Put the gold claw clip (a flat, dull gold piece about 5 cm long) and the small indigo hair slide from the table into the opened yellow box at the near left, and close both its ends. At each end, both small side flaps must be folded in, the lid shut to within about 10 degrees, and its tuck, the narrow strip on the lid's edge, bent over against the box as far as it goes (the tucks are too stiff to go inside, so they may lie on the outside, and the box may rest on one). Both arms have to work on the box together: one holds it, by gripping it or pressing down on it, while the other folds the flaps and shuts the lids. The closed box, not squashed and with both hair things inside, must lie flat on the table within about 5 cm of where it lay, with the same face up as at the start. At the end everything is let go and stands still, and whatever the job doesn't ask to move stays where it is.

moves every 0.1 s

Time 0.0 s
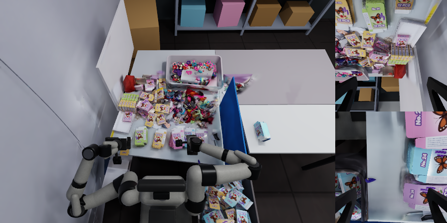C560 R533792346500600501501499600089e588705293 L424742342498581558400498499089e385738256

L500500501e500500500
L498500503e499500502
L496501506500499498500e499500504
L494501510499499496500e498500506
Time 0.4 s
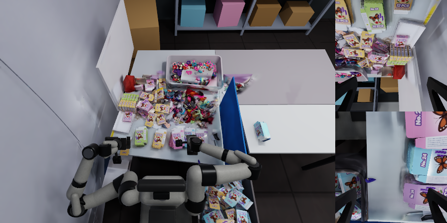C560 R533792346500600501501499600089e588705293 L423743343498582557400499498089e385739257

L494501513499499495500e498500508
L491500516500499495500e497500510
L491501518500499495500e497500511
L489503520499498494500e497500512
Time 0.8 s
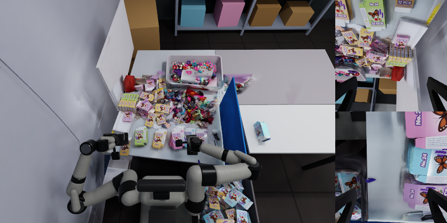C560 R533792346500600501501499600089e588705293 L420745349501583556400505496089e384739260

L489505521499498494500e497500513
L488506523499498494500e497500514
L488508523498499494500e497499516
L489510524497499494500e497499517
